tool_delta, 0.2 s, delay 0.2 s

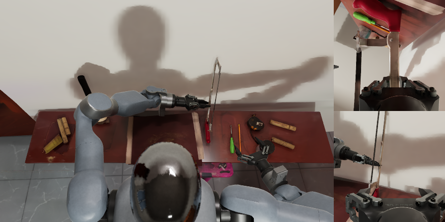R 364 1059 348, -31 38 87, 94 0 34, 103. L 227 1120 559, 98 18 -1, -6 40 91, 22. Camera 1269, 2 91 42, 100 -2 0

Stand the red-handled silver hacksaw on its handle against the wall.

R500500500500500500501 L510505503500500500478
